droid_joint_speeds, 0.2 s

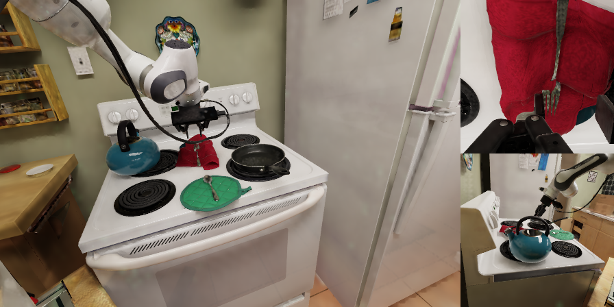R joints 5 5 13 -123 26 150 -54, 608 230 126, 29 35 -89, -77 64 0, 47. Camera 108 -381 394, 68 59 -43, 62 -78 -9

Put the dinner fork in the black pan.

[-0.08, 0.40, 0.23, 0.04, 0.74, 0.50, -0.71, 0.75]
